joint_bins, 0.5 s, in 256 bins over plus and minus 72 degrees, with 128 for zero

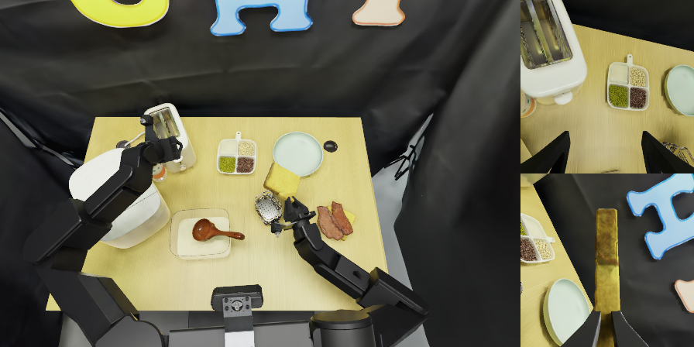R joints -10 42 43 -122 31 -11 34, 405 -149 227, 96 29 2, 12 -44 89, 6. L joints 73 -44 -63 101 90 53 -56, 556 208 314, 59 -28 -76, -3 -95 32, 58. Camera 63 -35 1149, 42 -3 -91, -6 -100 0

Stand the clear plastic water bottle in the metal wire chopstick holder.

147 163 122 135 124 125 111 14 114 115 119 129 105 126 156 152
